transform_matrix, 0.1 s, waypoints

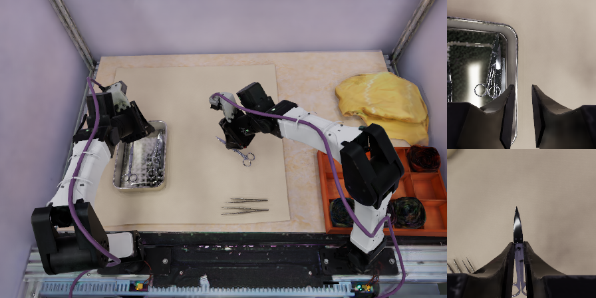R 325 41 104, 18 66 -73, 87 -46 -20, 10. L 346 280 154, 70 -26 -67, 7 -90 43, 18. Camera -162 27 960, 48 3 -88, 1 -100 -3
right matrix: 0.462 0.868 0.183 0.325 0.596 -0.456 0.660 0.041 0.657 -0.196 -0.728 0.104; gripper: 0.010
left matrix: 0.715 0.071 0.695 0.346 0.343 -0.902 -0.261 0.280 0.609 0.425 -0.670 0.154; gripper: 0.018

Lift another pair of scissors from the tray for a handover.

right matrix: 0.197 0.979 0.061 0.309 0.862 -0.203 0.464 0.030 0.466 -0.038 -0.884 0.080; gripper: 0.000
left matrix: 0.893 0.099 0.438 0.308 0.133 -0.990 -0.047 0.344 0.429 0.101 -0.898 0.112; gripper: 0.017
